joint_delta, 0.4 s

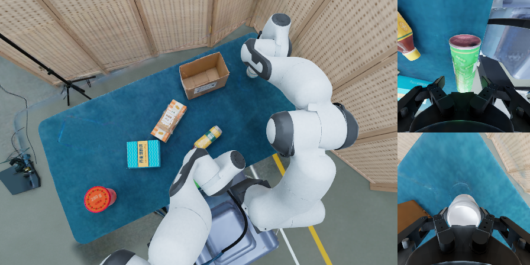R joints -24 32 -3 -99 3 131 -29, 599 -545 121, 0 1 -100, -69 -72 0, 68. L joints -24 8 -34 -143 21 122 -31, 223 -23 91, -2 48 -87, -100 -3 1, 85. Camera 251 -37 1101, 17 -9 -98, -45 -89 0

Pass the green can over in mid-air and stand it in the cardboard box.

R515437517505481434463460 L500486494493495487502500
